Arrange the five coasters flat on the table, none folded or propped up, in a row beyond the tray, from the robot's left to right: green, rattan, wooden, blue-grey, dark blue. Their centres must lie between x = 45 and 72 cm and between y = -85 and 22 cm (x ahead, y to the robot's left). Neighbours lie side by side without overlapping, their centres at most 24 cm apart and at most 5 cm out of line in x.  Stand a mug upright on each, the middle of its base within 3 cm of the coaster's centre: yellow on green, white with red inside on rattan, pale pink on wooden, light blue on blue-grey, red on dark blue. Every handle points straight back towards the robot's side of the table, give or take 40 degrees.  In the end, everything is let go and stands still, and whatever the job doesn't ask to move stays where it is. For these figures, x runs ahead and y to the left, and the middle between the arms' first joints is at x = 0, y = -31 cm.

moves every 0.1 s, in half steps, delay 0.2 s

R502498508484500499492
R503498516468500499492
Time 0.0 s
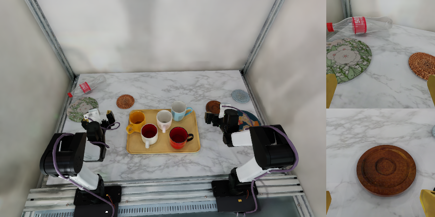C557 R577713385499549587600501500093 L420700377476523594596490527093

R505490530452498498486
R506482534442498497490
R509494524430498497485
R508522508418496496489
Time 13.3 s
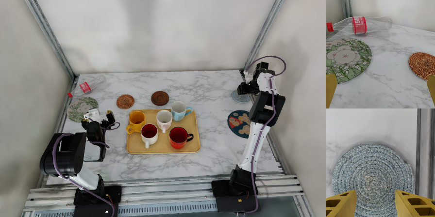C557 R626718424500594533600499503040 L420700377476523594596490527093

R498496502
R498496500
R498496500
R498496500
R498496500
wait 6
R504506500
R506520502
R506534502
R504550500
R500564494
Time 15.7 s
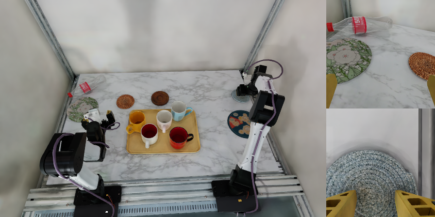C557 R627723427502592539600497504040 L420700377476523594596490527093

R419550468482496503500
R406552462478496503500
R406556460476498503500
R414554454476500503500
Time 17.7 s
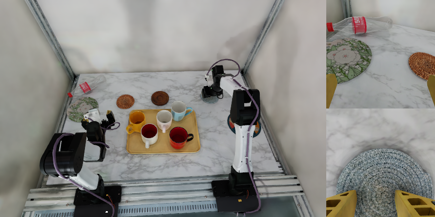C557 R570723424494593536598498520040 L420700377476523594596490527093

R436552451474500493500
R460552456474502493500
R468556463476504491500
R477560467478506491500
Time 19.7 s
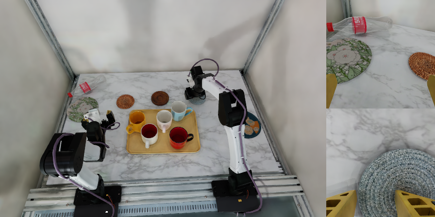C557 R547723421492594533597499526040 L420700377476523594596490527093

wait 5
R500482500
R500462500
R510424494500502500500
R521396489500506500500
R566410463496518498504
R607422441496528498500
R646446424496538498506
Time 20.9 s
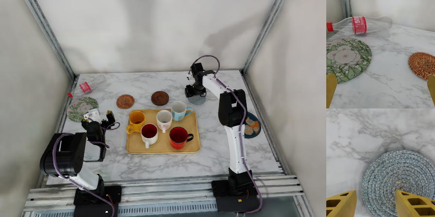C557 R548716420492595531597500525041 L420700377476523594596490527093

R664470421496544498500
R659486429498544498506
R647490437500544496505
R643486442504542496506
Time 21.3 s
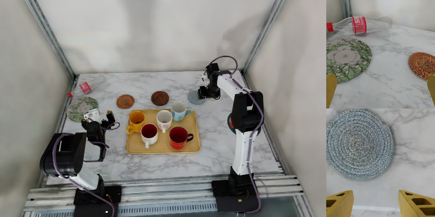C557 R568712408497596527600500509047 L420700377476523594596490527093

R645480442506542496500
R641482444506540494505
R635486446504538494500
R614496453504530494500
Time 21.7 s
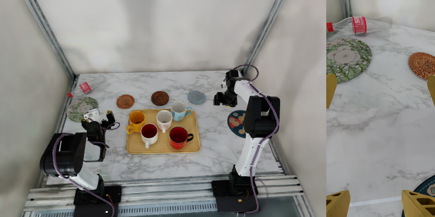C557 R593713395503597523599500485055 L420700377476523594596490527093

R602504457504524494500
R582510466504514494500
R567510473506508494500
R547506484506502492500
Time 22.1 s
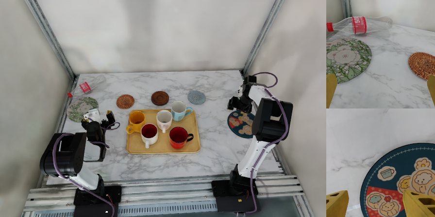C557 R607716388506598520595500470057 L420700377476523594596490527093

R535502490506500492500
R522494497506498492500
R518490499506498494500
R514488497506498494500
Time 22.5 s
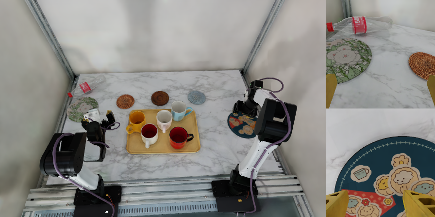C557 R613719386508598520594499467057 L420700377476523594596490527093

R514488495504498494500
R512488495504498496500
R512488495504500496500
R510488496
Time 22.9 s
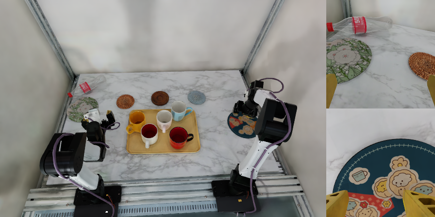C557 R614719386508598521595499468057 L420700377476523594596490527093

R506490498
R504494500
hold
hold
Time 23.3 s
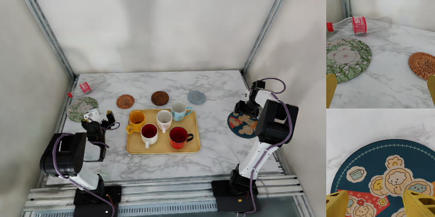C557 R615717385509597523595499468057 L420700377476523594596490527093

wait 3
R502512496
R504528492
R504544492
R502550498
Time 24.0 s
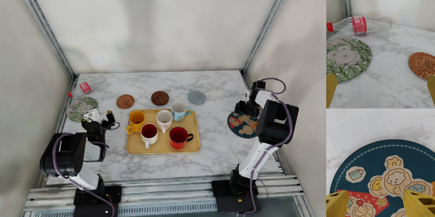C557 R615718385509597523595499468057 L420700377476523594596490527093

R502552506
R502556508
R500558506
R498560502
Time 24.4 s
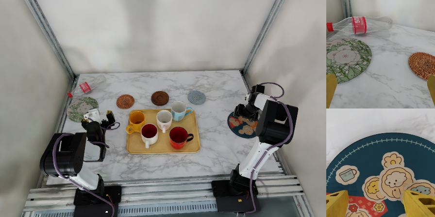C557 R616723384510596525594498467057 L420700377476523594596490527093

R496552504
R492554502492500504500
R486556509488496503500
R479556519486494505500
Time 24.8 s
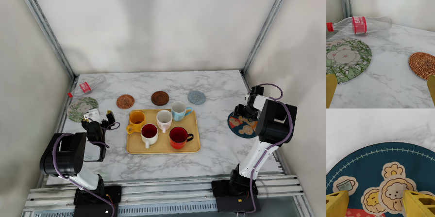C557 R617725386512595529594498467057 L420700377476523594596490527093

R474558535486492505500
R464560542486490505500
R458556544484488505500
R454558544482488505500
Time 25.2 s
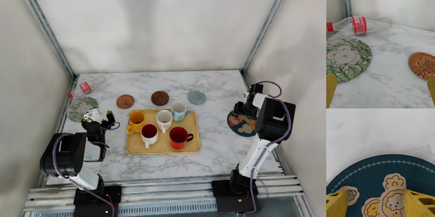C557 R617725394512594531595498469057 L420700377476523594596490527093

R454556542482488505500
R454558538482490505500
R454558536482490505500
R454558538482490505500
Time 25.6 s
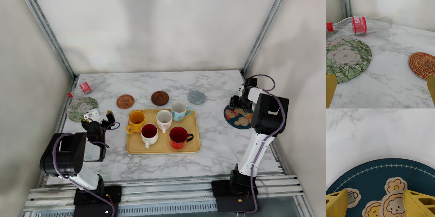C557 R613724406511593535597498475057 L420700377476523594596490526093

R456558538482490505500
R456558538482492505500
R458558538482492505500
R458558538484492505500
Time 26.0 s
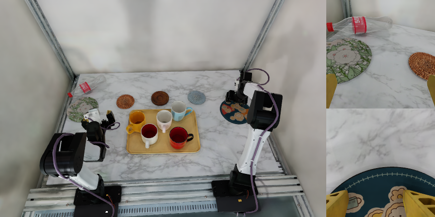C557 R610724416510593537598498479057 L420700377476523594596490526093

R465556518482494505500
R467558513484496503500
R469560511484496503500
R469560517486496503500
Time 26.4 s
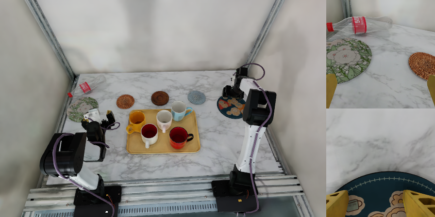C557 R607724424509592538598498482057 L420700377476523594596490526093

R469560511484496503500
R472562505484496503500
R474562499484498503500
R474564499484498503500
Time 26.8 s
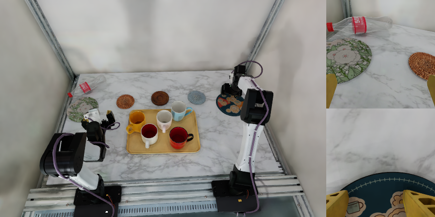C557 R606724429509591539599498484057 L420700377476523594596490526093

R474564501484498503500
R474564499484498503500
R474566497484498503500
R474568495484498503500
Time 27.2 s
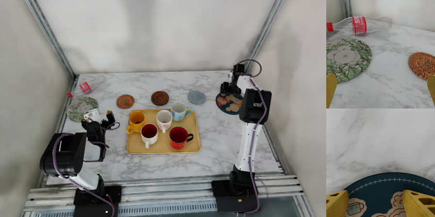C557 R605724432508591541599498484057 L420700377476523594596490526093

R474566493484498503500
R476568489482498503500
R477568485482498503500
R477568483482498503500
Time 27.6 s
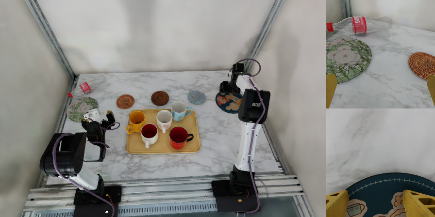C557 R605724433508591541599498485057 L420700377476523594596490526093

R500500500500500500500
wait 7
R500512500 L489504512486502497500
R498522500 L479508525472502495500
R496522508 L466510545454504492491
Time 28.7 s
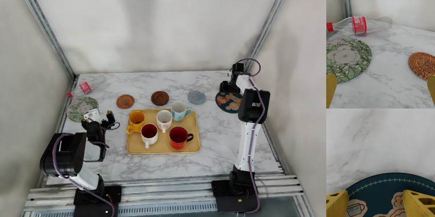C557 R605724434508591541599498485057 L420701377477525594596490527093

R493522516 L458510554441506487491
R491522528 L458534550425508485489
R486522539 L462556536415510484493
R482522533 L467574527407510482490
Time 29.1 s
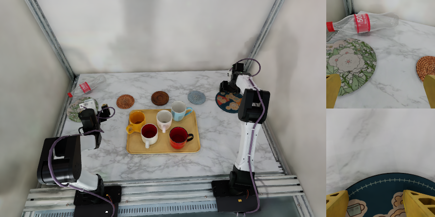C557 R605724435508590542599498485057 L412696389477541588595491530082

R483522521494500502500 L469590519403510480494
R488524507492502502500 L467586513403510480491
R492524500492504502500 L463576510405508480494
R494504496496504500500 L462574508411506480492
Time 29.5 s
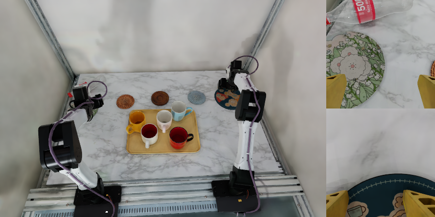C557 R603724441508590544599498486057 L405701400482572567595495530071

R494482496500504500500 L460576506413506478495
R494444494508502498500 L468578489427504481495
R494404492514502499500 L477574479439504483500
R488380457520500497500 L490564461453504486500
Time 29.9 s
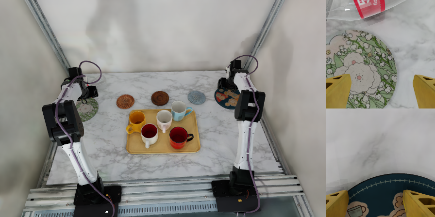C557 R603724441508590543599498486057 L396708412488590541595499531062

R481358433526498497500 L495546468466504488500
R474364403530494497496 L499532468476504491500
R472372407536492496500 L501522472482504493500
R470392403536490498493 L501518478486502493500
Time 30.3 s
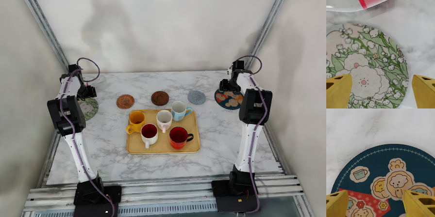C557 R601713425508590543599498486056 L394715410491596527595500530061

R468406400534488498495 L499516482488502493500
R467412398532486499494 L499516484488502495500
R463410396532484499500 L499516484490502496500
R461408394532484501494 L499516484490502496500
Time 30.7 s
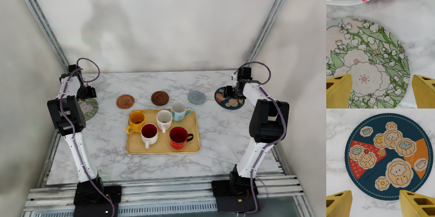C557 R598703406509586550599497488048 L395715410492596526595500530061

R461412390530484501495 L501512486492502496500
R461424394526484501494 L500506492
R461438394522484503500
R463466398514484503500
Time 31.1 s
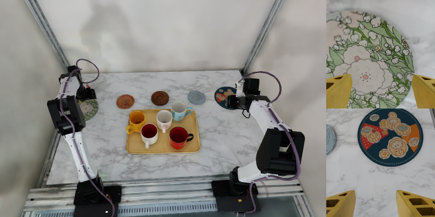C557 R594689383507578563600497493040 L394717408494597522596499529061

R464486400508486504500 L500498502
R470506419504488504500 L500498504
R471518433502490504500
R476520455500490504500
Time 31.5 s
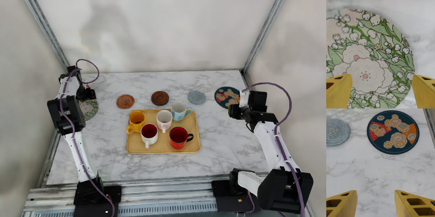C557 R591684369505573568600497496039 L394717407494597522596499529061

R479518469500492504500
R485508485502492502500
R486502493502494502500
R486496497504494502500
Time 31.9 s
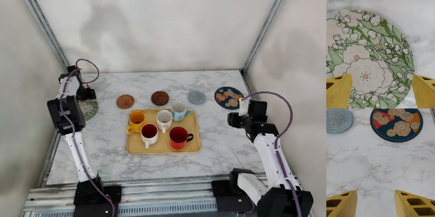C557 R589688361503574568600498497039 L394717408494597522596499529061

R486494499504494502500
R488494499504494502500
R490496500504494502500
R490496500504496502500
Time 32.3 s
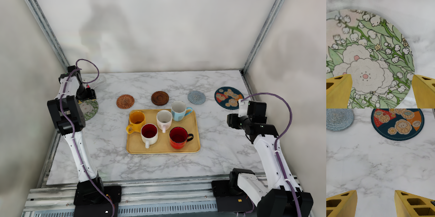C557 R589688361503574568600498498039 L394717408494597522596499529061

R492498500
R494496502
R498496504
R500498504
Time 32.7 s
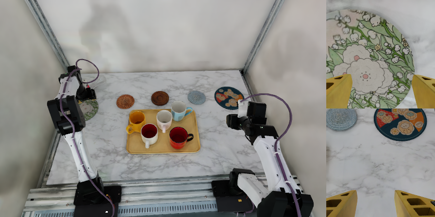C557 R588688360501573568600498500039 L394717408494597522596499529061

R500498504
R502498504
R502498504
R502498504
R502498504
R502498502
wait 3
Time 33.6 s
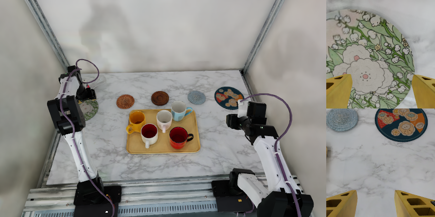C557 R587688360501573569600499500039 L394717408494597522596499529061

L496510494500498500500
L493522488
L493540484500496500500
L491554484
L488546491
L486538501508496502500
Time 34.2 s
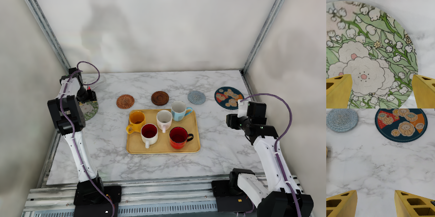C557 R587688360501573569600499500039 L395723405495598518596499529061

L486540505508496502500
L488546503506498502500
L490544502
L492548494
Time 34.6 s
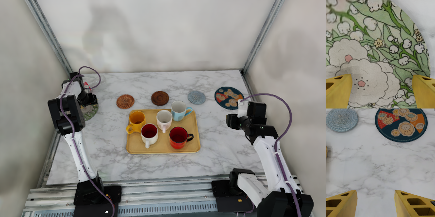C557 R587688360501573569600499500039 L394726406494598521596499529061

L501546488
L507544484
L523542483494502500500
L537540484492506500500
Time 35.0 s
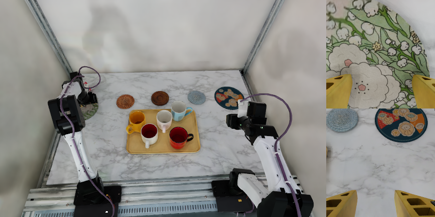C557 R587688360501573569600499500039 L393726408493597525596499529061

L557540487492508498500
L574538491490512498500
L573536487490512498500
L575536485488512497500
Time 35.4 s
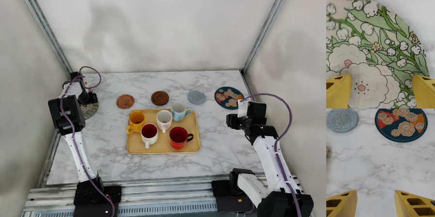C557 R587688360501573569600499500039 L396726410493596527596499528061

L563538483488510497500
L557538483486508497500
L549536480486506497500
L543536482486506497500
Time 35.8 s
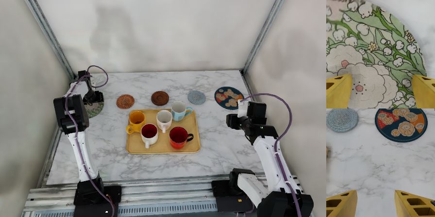C557 R587688360501573569600499500039 L404726412494596528598500522061

L537536486488504497500
L533536487488504497500
L533538489488504497500
L531536489488502497500
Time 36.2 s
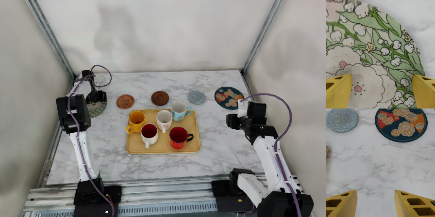C557 R587688360501573569600499500039 L407726413495596528598500519061

L531536489486502497500
L531536489486502497500
L527536485486502497500
L523536481486500497500
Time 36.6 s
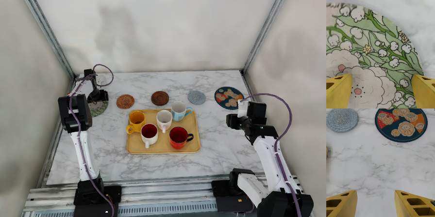C557 R587688360501573569600499500039 L409726416495596529598499518061

L517536477486500497500
L517536477486500497500
L500500500500500500500
hold
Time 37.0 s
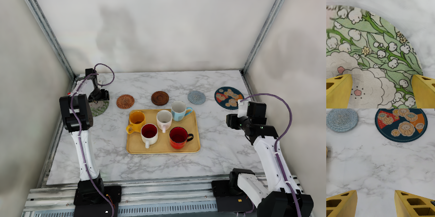C557 R587688360501573569600499500039 L410726416496596529599499517061

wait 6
L500484500
L502466500
L504430496
L508398496502502500500
L537384476504510500500
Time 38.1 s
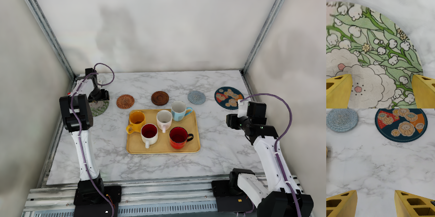C557 R587688360501573569600499500039 L410724415496596526599499517061

L566382451506518500500
L596386424506528500491
L610382415510534500491
L610386417514536501490
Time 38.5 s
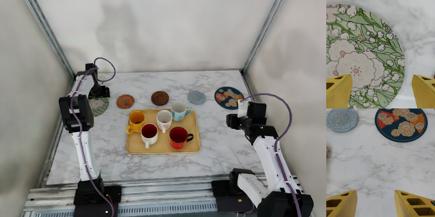C557 R587688360501573569600499500039 L418714410498597524599499511057

L606396417514536501495
L602408416512534499493
L602412416510534498495
L596420418510532498493
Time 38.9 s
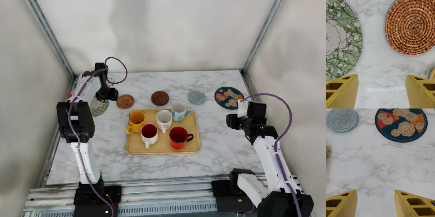C557 R587688360501573569600499500039 L436701397502597526600499493046

L590428418510530498500
L578448423508524498500
L567462431508520498500
L551478442508512498500
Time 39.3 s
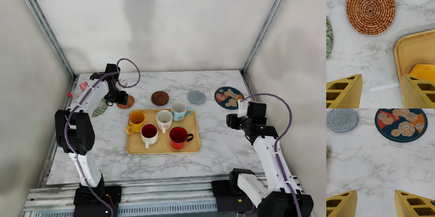C557 R587688360501573569600499500039 L453693386507596527597499477039

L540488452508506498500
L523488469510500496500
L515484485514498497500
L504476498516496497500
